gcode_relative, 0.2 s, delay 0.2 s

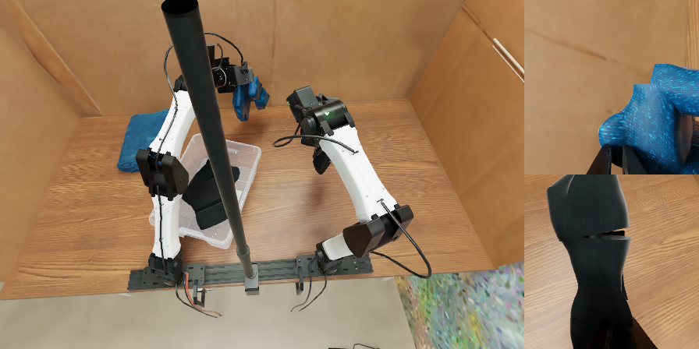R 292 -247 330, 49 -43 -76, -41 -88 23, 9. L 577 2 350, 73 -55 -40, -55 -12 -83, 9. Camera -189 -31 926, 52 -3 -85, -7 -100 -1

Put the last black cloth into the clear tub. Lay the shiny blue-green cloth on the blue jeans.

T1 G91 G1 X-1.1 Y19.8 Z0.6 A1.4 B-0.1 C2.7 S0.0
T2 G91 G1 X7.8 Y27.9 Z-0.9 A0.3 B-0.3 C1.1 S0.0
